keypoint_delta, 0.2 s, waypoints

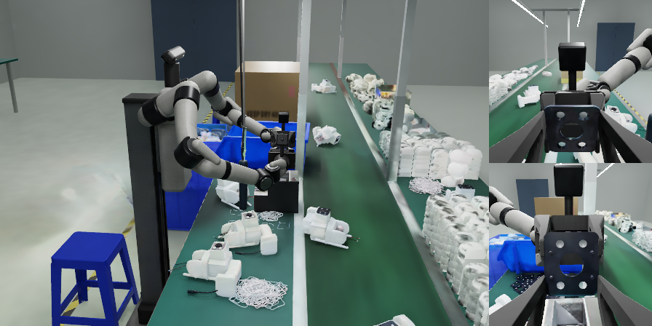R 148 576 1726, 11 -14 98, 99 1 -11, 44. L 151 546 1750, -8 -21 -97, -100 0 9, 44. Camera 870, 0 34 94, 100 0 0

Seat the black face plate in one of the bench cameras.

R500500500506500499494500501 L500500500485500501515500499
